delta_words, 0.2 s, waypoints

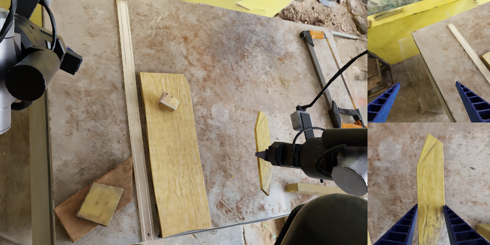R 569 649 223, -1 94 34, 100 1 2, 46. L -3 549 344, 18 71 68, 97 1 -26, 103. Camera 706, 43 83 35, 89 -46 0

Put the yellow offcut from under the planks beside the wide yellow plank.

R left 52 down 1 near 43 ccw 6 close 46 L right 0 open 1
